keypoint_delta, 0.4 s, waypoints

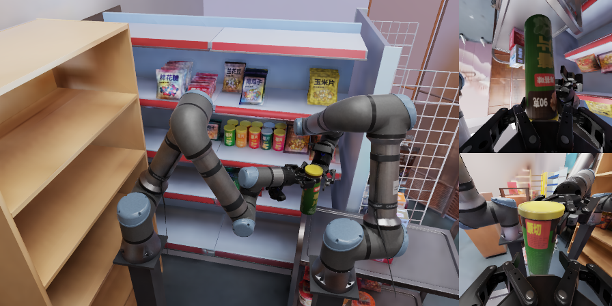R 344 886 1117, -41 41 -82, -89 0 45, 87. L 333 816 1102, 89 26 38, -40 0 92, 68. Camera 1272, 0 54 84, 100 0 0

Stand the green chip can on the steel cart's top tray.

R491499481504500499496501503 L500500500516500463484501537
